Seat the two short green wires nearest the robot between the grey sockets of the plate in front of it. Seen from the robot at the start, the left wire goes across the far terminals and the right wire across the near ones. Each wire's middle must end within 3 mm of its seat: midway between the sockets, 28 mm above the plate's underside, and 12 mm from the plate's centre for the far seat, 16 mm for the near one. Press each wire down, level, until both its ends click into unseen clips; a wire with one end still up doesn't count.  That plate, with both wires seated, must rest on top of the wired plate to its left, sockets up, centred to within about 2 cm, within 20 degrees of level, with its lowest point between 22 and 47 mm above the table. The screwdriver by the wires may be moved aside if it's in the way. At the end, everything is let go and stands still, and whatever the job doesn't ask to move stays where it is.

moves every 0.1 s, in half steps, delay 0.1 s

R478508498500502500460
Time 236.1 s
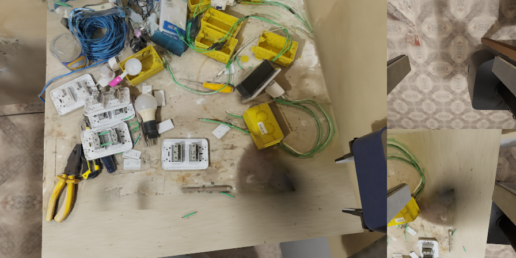C574 R576652263501600504503504400090e540634207 L337652257498600499600502500090e333639201

R460514499501504498460
R430524495500510500460
R408534493499518502469
R391540492499524502484e446506442
R381542489496528502495e455506438
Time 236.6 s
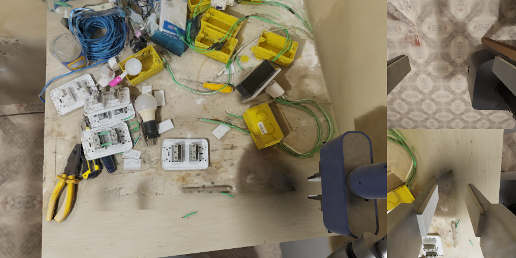C574 R556660262501600502487502401026e528634198 L337652257498600499600502500090e333639201

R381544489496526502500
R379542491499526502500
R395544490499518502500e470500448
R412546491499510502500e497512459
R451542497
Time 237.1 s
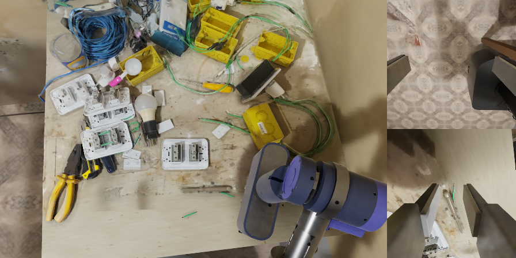C574 R526672259499600499468499405025e517634185 L337652257498600499600502500090e333639201

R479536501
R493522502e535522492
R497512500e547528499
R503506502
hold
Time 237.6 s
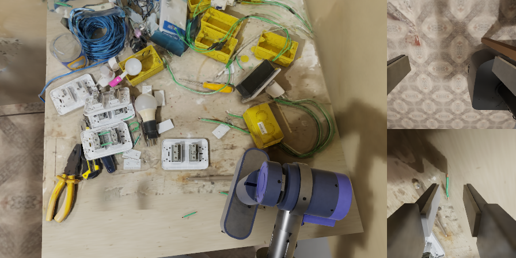C574 R523678258499600499468498405025e521637182 L337652257498600499600502500090e333639201

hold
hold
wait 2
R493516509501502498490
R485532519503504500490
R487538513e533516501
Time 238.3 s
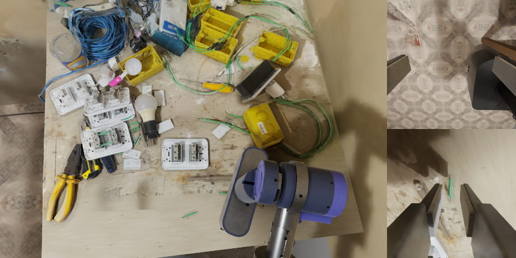C574 R522681261500600500466500406017e523638182 L337652257498600499600502500090e333639201

R496540505e548524500
R504528501
R503514500
R500506500e522508505
Re522508507
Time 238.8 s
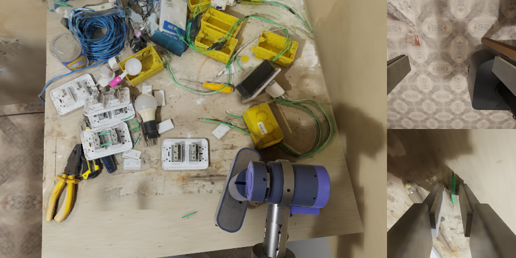C574 R521687261499600500466500406016e528640181 L337652257498600499600502500090e333639201

hold
hold
hold
hold
R500500500500500500485
R500500500500500500485
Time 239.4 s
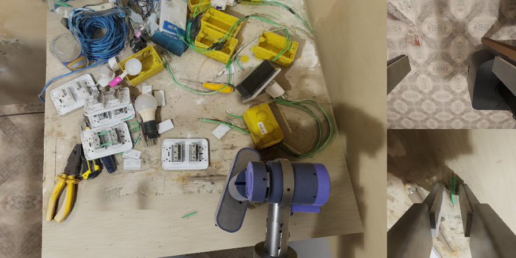C574 R520687261499600500466500406003e531641182 L337652257498600499600502500090e333639201

R502500501e519506508
Re519506508
hold
hold
hold
